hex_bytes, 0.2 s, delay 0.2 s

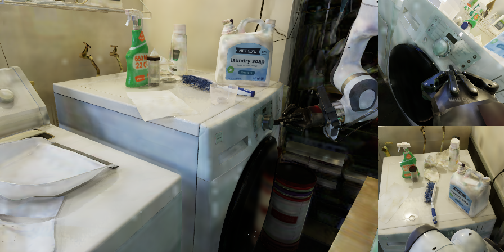R 329 313 848, -96 25 10, -7 -58 81, 0. Camera 216, 1 37 93, 100 -4 0

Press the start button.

8047FD800800800800FFF
